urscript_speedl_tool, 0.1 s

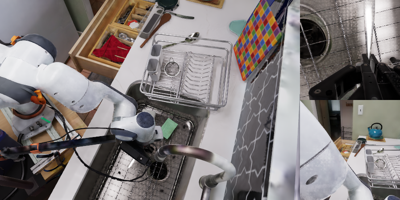R -44 1063 252, -8 99 -10, -82 -1 58, 8. Camera 1135, 0 89 45, 100 0 0

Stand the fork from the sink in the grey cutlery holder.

speedl(in_tool([-0.035, 0.026, -0.102, 0.18, -0.03, 0.33]), a=5)
rq_move(254)
